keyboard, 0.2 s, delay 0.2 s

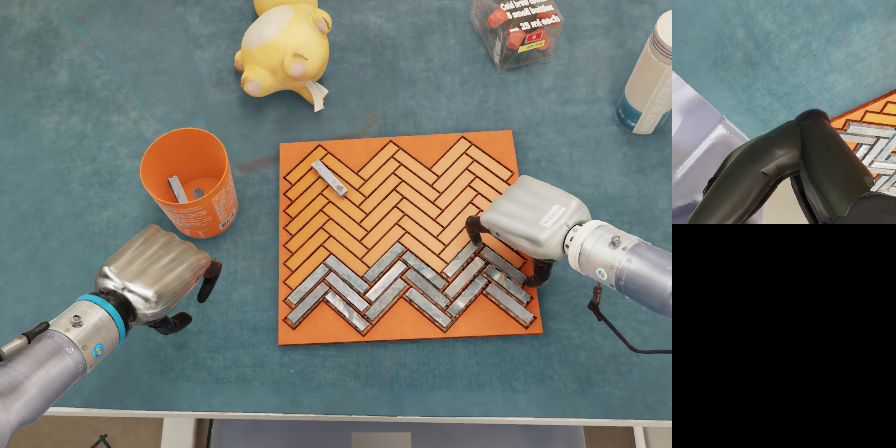R 151 837 354, -29 90 -32, -74 0 68, 70, tips -38 86 122, -51 143 130, -52 80 88, -62 79 67, -76 79 55. L -208 776 279, 28 94 -19, 56 0 83, 19, tips 16 97 109, 39 119 132, 41 76 89, 54 80 72, 68 78 57. Camera 862, -6 90 44, 100 6 0

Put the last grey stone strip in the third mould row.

R> d1 r17 s1 z6 L> d11 r12 w13 q5 l2 z43 thumb 5 -8 13 index 1 15 2
